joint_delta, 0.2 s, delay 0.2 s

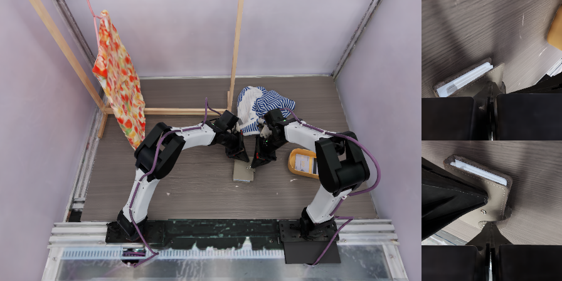R joints 18 100 57 -37 -25 23, 249 -133 46, 1 45 -89, -4 -89 -45, 0. L joints -44 126 84 -15 29 -51, 282 -109 32, 0 -67 -74, -2 -74 67, 0. Camera -169 20 968, 50 1 -87, -1 -100 -2

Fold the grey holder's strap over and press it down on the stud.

R501505487522500501500 L498504501488494503500
